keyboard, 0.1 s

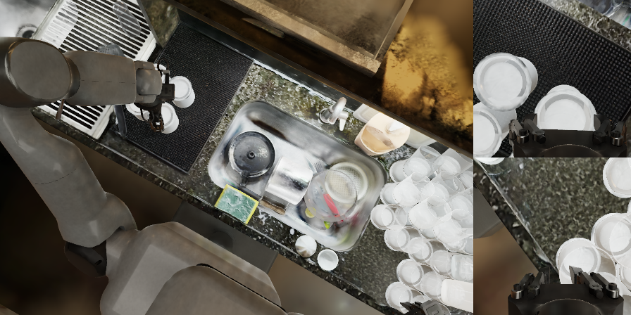R 486 1045 -290, 0 100 0, 90 0 44, 33. L -239 1028 299, -1 100 0, 1 0 -100, 82. Camera 1103, 0 99 16, 100 0 0

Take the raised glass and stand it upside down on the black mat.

R> r1 x33 L> z7
